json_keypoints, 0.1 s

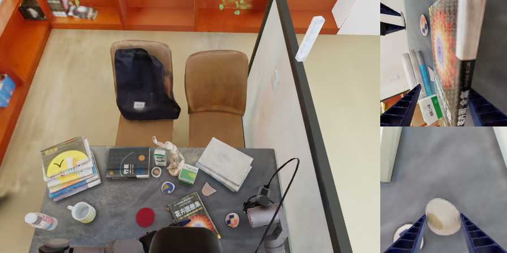R 299 -342 58, 29 -12 -95, -36 -93 0, 57. L 232 -22 64, 43 -73 -53, -27 46 -85, 72. Camera 80 -27 1278, 47 -1 -88, 1 -100 1
{"right": {"points": [263.9, -328.4, 171.9, 312.7, -306.4, 57.9, 285.2, -378.1, 58.1]}, "left": {"points": [180.8, 65.4, 127.8, 219.7, -1.0, 24.9, 244.4, -43.5, 102.9]}}

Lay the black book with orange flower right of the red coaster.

{"right": {"points": [263.9, -328.3, 171.8, 310.5, -312.3, 57.8, 287.5, -372.2, 58.0]}, "left": {"points": [175.8, 71.2, 116.2, 213.7, 6.6, 9.9, 240.4, -39.6, 94.6]}}
